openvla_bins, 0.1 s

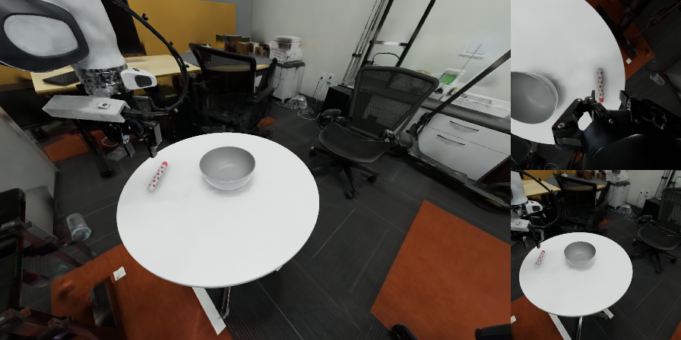R -314 -46 488, -5 75 66, -100 -9 3, 60. Camera 415, 6 -74 -67

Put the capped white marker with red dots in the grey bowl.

128 130 130 128 127 128 174
